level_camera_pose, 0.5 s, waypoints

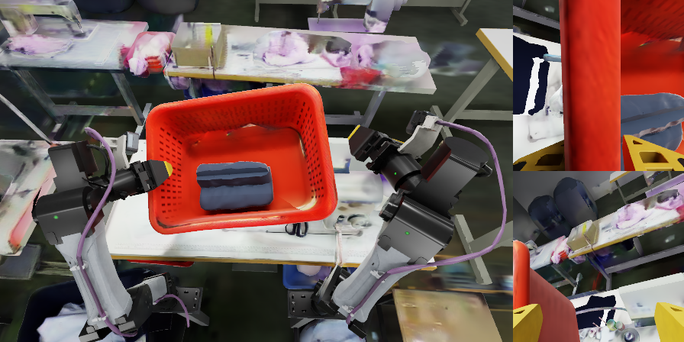R 237 411 364, -19 20 96, 87 48 7, 70. L -217 515 354, 60 45 67, 74 -63 -24, 24. Camera 1306, 0 83 56, 100 0 0
R559603341481520596587548507070 L446629339560545567574437476024

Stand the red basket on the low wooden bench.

R553609339471529591588546514070 L443633340551553568583450477000
